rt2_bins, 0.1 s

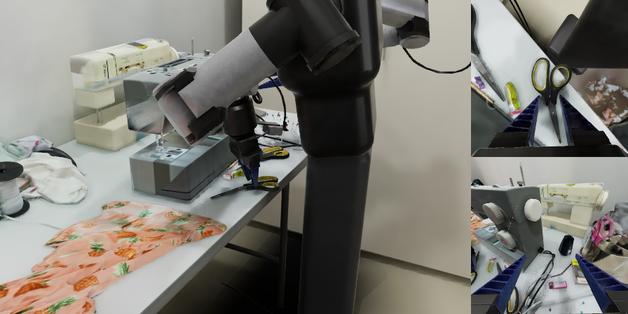R 242 -416 190, 89 37 -28, 38 -93 -1, 103. L 162 -57 20, -21 -18 -96, -62 78 -1, 43. Camera -129 1082 586, 26 -88 -39, -96 -28 0

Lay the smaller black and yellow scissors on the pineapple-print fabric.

0 128 128 128 128 128 128 0 127 128 127 128 128 128 151
